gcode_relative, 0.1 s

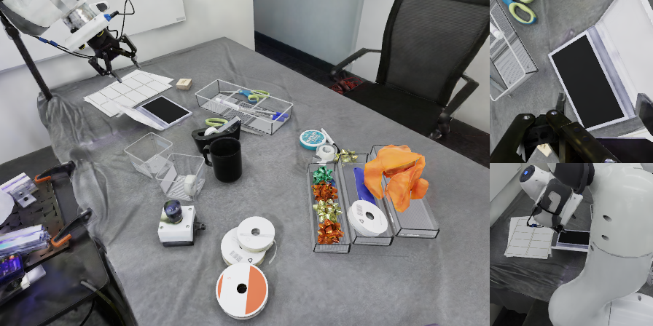R 475 255 171, 35 -28 -89, -86 29 -43, 73. Camera 266 -727 611, 39 62 -68, 82 -58 -6

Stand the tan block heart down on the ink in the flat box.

G91 G1 X24.1 Y11.2 Z-4.2 A2.5 B2.1 C-3.2 S87.4
